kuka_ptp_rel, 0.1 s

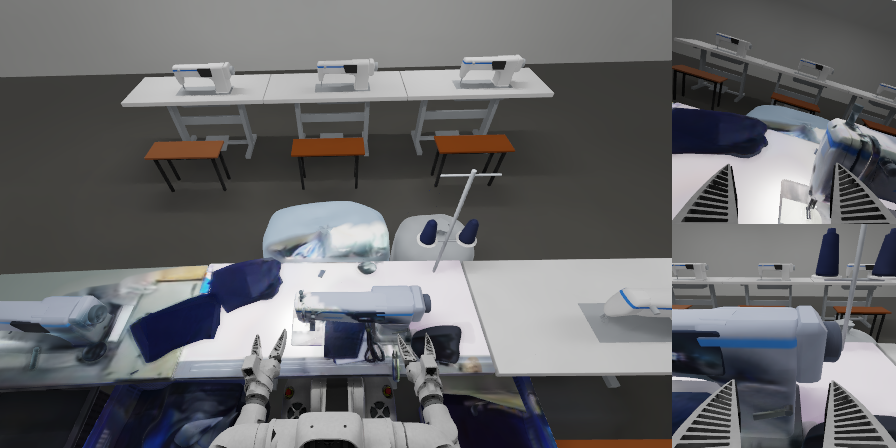R joints -142 5 18 -163 11 -23 13, 352 -285 190, 93 3 -36, 3 -100 -1, 91. L joints 144 -12 -2 -164 -11 21 -7, 362 237 205, 95 0 -31, 9 -96 27, 99. Camera -70 -28 1319, 66 2 -75, 0 -100 -2

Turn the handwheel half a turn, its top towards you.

R: PTP_REL {A1 0.29, A2 -1.42, A3 1.87, A4 1.32, A5 2.03, A6 1.48, A7 0.56}
R: GRIP(81.2)
L: PTP_REL {A1 -0.44, A2 1.35, A3 1.09, A4 0.98, A5 1.25, A6 -1.28, A7 0.73}
L: GRIP(91.5)
